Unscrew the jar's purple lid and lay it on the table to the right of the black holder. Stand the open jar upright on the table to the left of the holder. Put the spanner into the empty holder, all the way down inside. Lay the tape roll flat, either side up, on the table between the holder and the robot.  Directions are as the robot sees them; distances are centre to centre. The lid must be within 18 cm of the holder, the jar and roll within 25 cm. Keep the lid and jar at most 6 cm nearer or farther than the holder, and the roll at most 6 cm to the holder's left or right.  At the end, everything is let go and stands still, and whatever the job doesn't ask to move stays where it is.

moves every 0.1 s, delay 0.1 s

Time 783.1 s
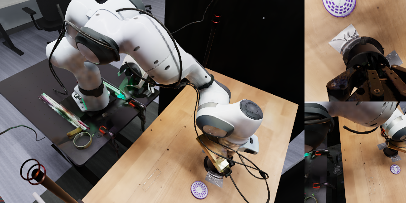C548 R570685333499600502457498590007e476558369

R503502495
R502501498
hold
hold
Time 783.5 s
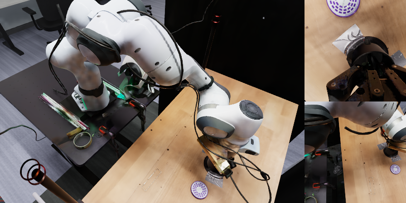C548 R571685332500600500459499591007e476559369

hold
hold
hold
R499500500500499500514
R499499500500499500509
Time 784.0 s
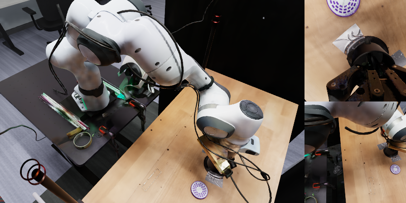C548 R571685332500600500459500591007e476559369

R499499500500499500508
hold
R499481500
R499464500
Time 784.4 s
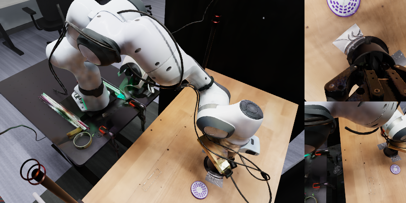C548 R571685332500600500459500591015e476558369

R490452502501502501500
R478446506502505502500
R449455511503512504500
R423466516504518505500
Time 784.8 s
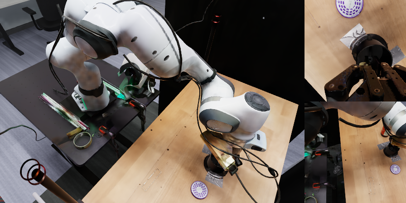C548 R571673330501600498462502593015e472552372

R403479520505524507500
R393485523505527507500
R392489524504530507500
R394490524503531506500
